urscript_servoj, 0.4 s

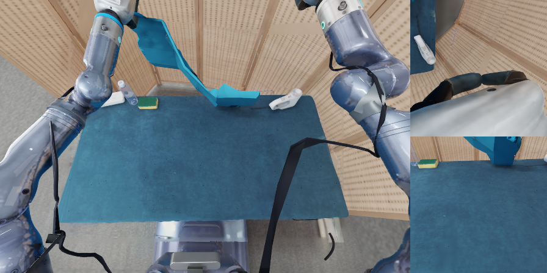R joints 91 -47 11 -44 -46 7 -29, 708 -240 614, 63 -12 -77, 76 27 59, 0, tips 16 100 107, 1 106 146, -5 80 82, -21 79 76, -36 78 70. L joints -96 -60 -9 -44 -7 21 69, 730 196 544, 59 -3 -81, 80 -9 59, 8, tips -12 98 115, 6 108 146, 12 75 84, 26 81 77, 40 82 66. Camera 227 -18 859, 37 0 -93, 2 -100 1
servoj([1.5893, -0.8277, 0.1863, -0.7699, -0.7988, 0.1221, -0.5136]) # right
rq_move(255) # right
set_thumb([0.016, 0.100, 0.107]) # right
set_index([0.001, 0.106, 0.146]) # right
set_middle([-0.005, 0.080, 0.082]) # right
set_ring([-0.021, 0.079, 0.076]) # right
set_little([-0.036, 0.078, 0.070]) # right
servoj([-1.6780, -1.0553, -0.1578, -0.7675, -0.1304, 0.3719, 1.2069]) # left
rq_move(236) # left
set_thumb([-0.012, 0.098, 0.115]) # left
set_index([0.006, 0.108, 0.146]) # left
set_middle([0.012, 0.075, 0.084]) # left
set_ring([0.026, 0.081, 0.077]) # left
set_little([0.040, 0.082, 0.066]) # left

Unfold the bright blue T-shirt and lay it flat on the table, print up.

servoj([-1.6538, -0.9968, -0.1818, -0.9229, -0.0832, 0.4728, 1.1740]) # left
rq_move(255) # left
set_thumb([-0.012, 0.098, 0.116]) # left
